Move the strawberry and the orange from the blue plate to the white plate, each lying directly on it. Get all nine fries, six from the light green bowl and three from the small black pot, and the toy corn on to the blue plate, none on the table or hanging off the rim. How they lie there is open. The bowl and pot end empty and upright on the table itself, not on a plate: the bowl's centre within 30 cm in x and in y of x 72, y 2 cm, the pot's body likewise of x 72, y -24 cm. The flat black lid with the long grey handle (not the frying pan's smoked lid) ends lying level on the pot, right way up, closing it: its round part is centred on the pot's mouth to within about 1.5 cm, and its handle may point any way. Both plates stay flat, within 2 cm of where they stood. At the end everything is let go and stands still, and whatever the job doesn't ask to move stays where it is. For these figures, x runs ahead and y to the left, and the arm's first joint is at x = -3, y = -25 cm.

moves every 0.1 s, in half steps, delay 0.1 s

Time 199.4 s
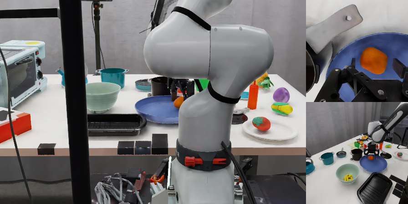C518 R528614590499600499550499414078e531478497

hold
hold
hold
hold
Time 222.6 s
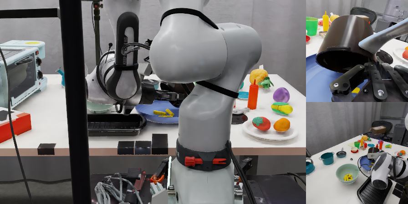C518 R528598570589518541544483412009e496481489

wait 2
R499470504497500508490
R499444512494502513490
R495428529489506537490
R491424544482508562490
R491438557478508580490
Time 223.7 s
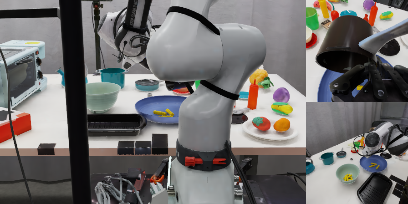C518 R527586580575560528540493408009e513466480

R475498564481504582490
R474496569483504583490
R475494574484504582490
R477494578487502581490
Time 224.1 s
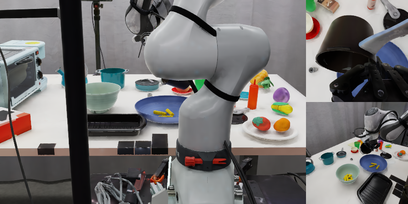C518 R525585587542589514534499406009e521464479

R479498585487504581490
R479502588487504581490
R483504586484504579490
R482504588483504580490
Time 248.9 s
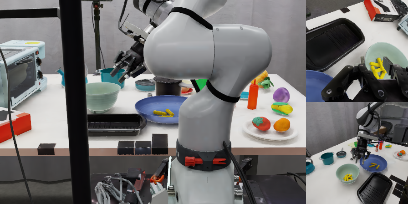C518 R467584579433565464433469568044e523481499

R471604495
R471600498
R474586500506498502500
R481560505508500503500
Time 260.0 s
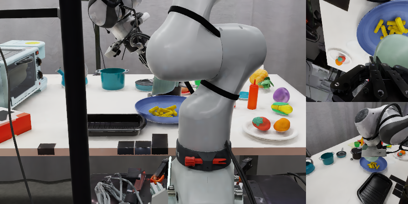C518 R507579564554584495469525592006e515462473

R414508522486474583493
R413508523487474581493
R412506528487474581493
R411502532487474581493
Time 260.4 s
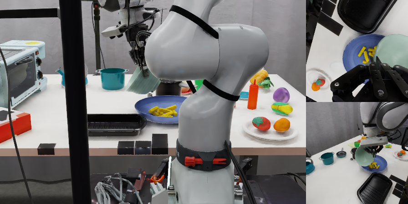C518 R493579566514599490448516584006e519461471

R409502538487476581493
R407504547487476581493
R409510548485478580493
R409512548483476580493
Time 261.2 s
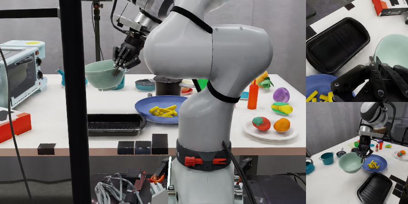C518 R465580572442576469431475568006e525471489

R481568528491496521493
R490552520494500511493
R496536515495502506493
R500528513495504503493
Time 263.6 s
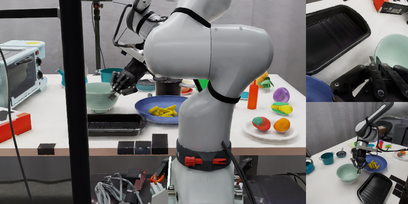C518 R461602576434566465433468567006e527488505

R503504500
R503504500
R503504500
R503504500
R503504500
R503504500
R503504500500498500538
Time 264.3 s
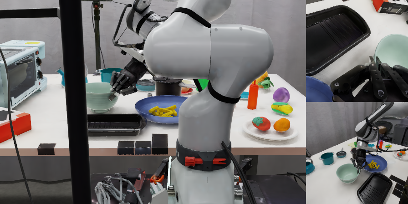C518 R461602577433566465433469568006e527488505

R503504500500498500538
R503504500500498500537
R501500498500498500528
R501496498501498498520
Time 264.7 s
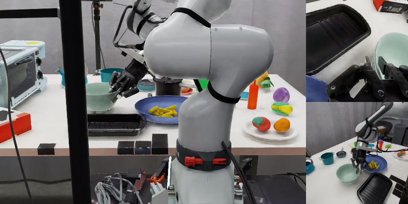C518 R462603577433566465434469568025e527488505

R500492497503498500511
R500492497
R498494496
R499494494
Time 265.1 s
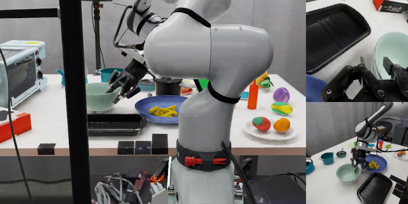C518 R462603577433566465433469568045e527489505

R501494496
R501496496
R502496497
R502498494
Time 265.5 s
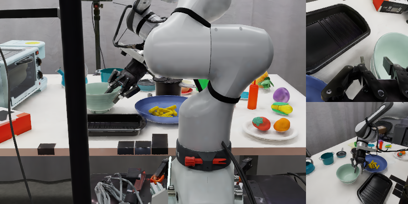C518 R461603577433566465433468567045e527489505

R502500494
R511474499
R519448502
R548412504502494497500
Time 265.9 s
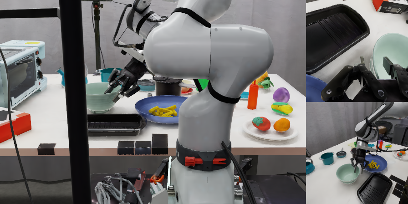C518 R461602578434566465433468567045e527487504

R576384501505488497500
R622406500511478493520
R656438498516468492520
R678472497520462490517
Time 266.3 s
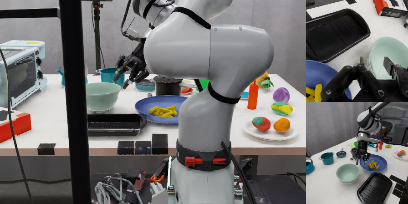C518 R473589579439571465427467560051e529481500

R682494498522458492508
R681502500522456492500
R676500503522456492500
R674496505523456490500
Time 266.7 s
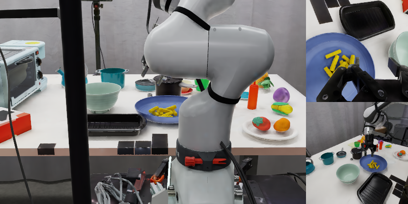C518 R501587579451579464415466540064e535478496

R674492505525456491500
R674490505525454491500
R674490505525454491500
R675492507525456491500
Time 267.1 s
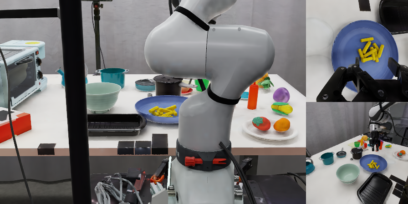C518 R529587579465587466407468515064e539477494

R677496512526456490500
R677500514529456489500
R677502514529456489500
R677502514529456489500
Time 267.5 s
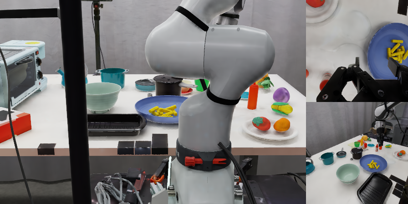C518 R557587580477593471404473490064e544476492

R677502512527456488500
R677502512527456488500
R675502510527456488500
R677502512529454489500
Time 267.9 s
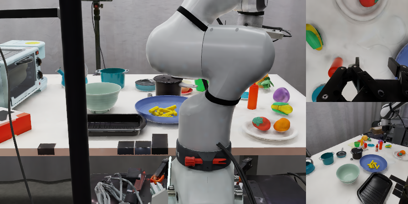C518 R585587581489598482407483466064e550475490

R677504512529454489500
R665528513526458490500
R654554514523460490500
R606574514515472494500
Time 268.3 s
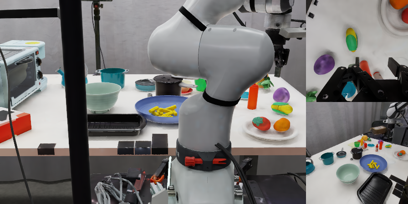C518 R611586581497600495416495445064e556476488

R562584518508482496500
R526566523504490498500
R507542526503494500500
R503520525
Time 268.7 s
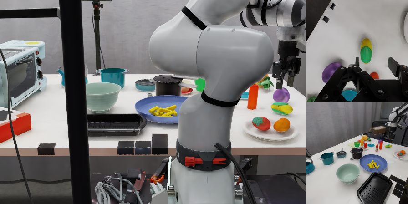C518 R621595580500600499421500438064e561480489

R506508522
R507506521
R506508518
R505510517
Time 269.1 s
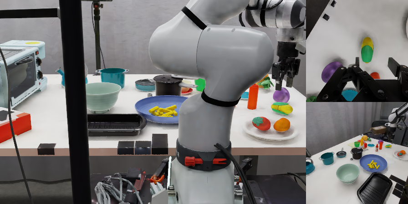C518 R621596581501600499422500437064e561481490

R503512512
R501510508
R502506504
hold
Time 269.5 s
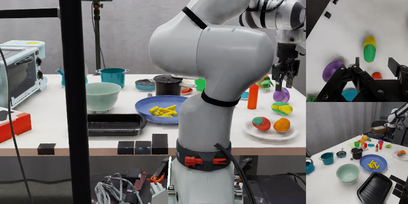C518 R622597583501600500422500437064e562482491

R498496499
R498494499
R498496496
R497496495
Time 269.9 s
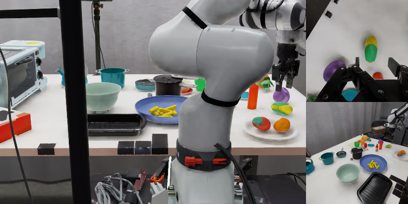C518 R622597583501600500422501437064e562483492

R497498495
R497498495
R497498495
R495498496
R495498496
R495498496
R495524496
R494550498
R494582498
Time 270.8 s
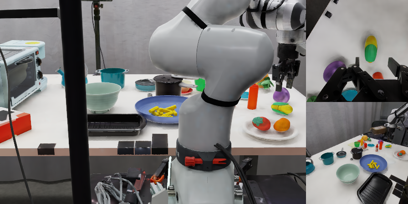C518 R622598583500600500422500437064e562483492

R499606502
R502602507
R505588509
R507560511
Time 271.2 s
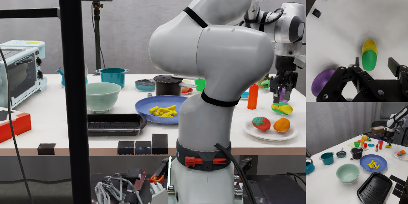C518 R620610581499600498422498437064e564487494

R507538513
R509520515
R508512516
R508508516
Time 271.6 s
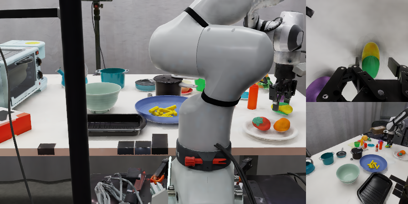C518 R620615581499600498422498437064e565490496

R509508515
R509510515
R509510515
R506510512
R505508509
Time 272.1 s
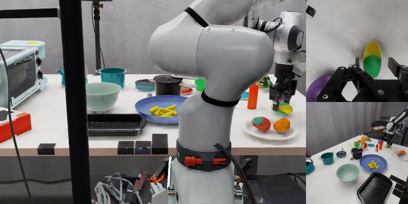C518 R621615582499600499422499437064e565490496

R502506507
R503502505
hold
hold
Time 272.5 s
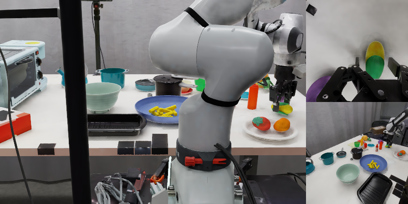C518 R621617583500600500422500437064e565491497

hold
hold
hold
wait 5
R498500496499498502460
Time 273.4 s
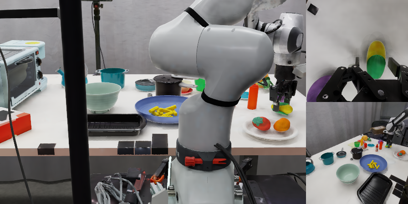C518 R622617583500600500422500437064e565491497

R498500496499498502460
R498500496499500502460
R498498496499500502460
R500498497499500502460
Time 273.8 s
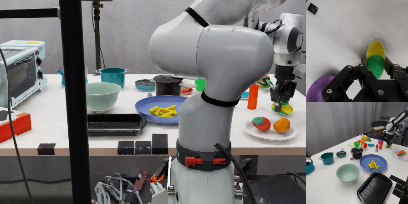C518 R622617583500600500423500437039e565491497

R500498497499500502464
R498498499500500500465
R498500499500500500465
R498500499500500500465
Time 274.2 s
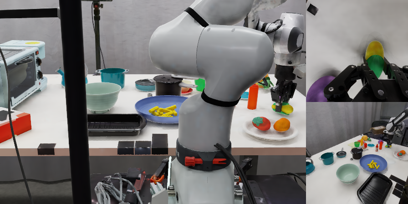C518 R622617583500600500423500437034e565491497

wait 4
R498472499
R497444500
R489390501
R482344501
R453322501500498500490
R430318501
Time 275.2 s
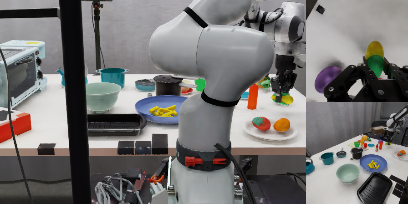C518 R620604584499600500423499436034e563486494

R389348502500496497490
R360382500498496496490
R334432497498496496490
R324466494497496495490
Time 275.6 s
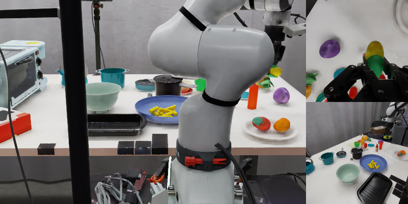C518 R609582588498600501426499433034e556476488

R325496490497496495490
R332514490498498493490
R340524494499498492490
R345528500500498490490
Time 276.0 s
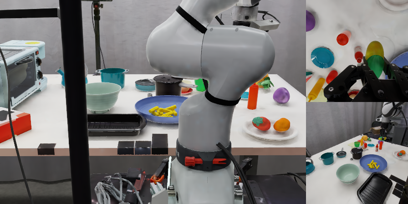C518 R577580590495600499429496429034e545470485

R345528503503496490490
R344526507506496489490
R346526509506496489490
R347524510505496491490
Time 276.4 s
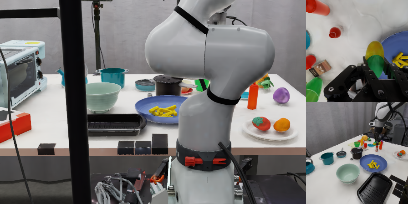C518 R550585592496600498432495426034e538469485

R356538512505498491490
R365554516505498491490
R398590517506498492490
R425622518506500492490
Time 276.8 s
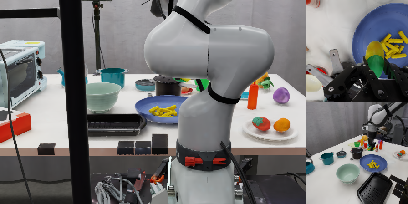C518 R525590593497600497435496424034e532470488

R465628516506502492490
R492622514506504492490
R507592513506504492490
R514566514506504492490
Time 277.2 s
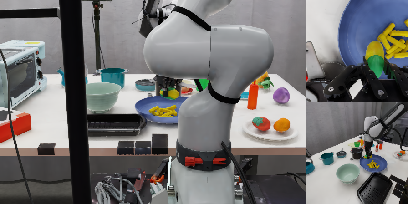C518 R517607593497600497436496423034e530476495

R513540515506504492490
R509524517506502492490
R508512519506502492490
R508506519506502492490
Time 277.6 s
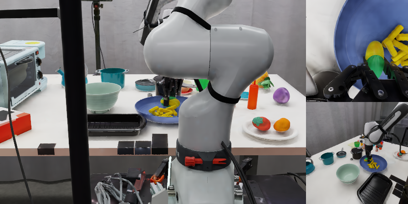C518 R517614592497600497436496423034e530480498

R506504518508502493490
R506504518508502493490
R508504516506502492490
R506504512505502494490
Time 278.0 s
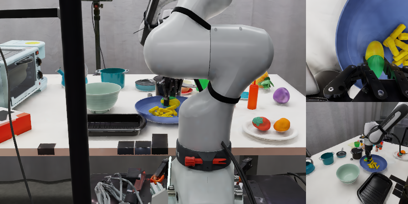C518 R518614593498600498436497423034e530480499

R504504508
R501502506
hold
hold
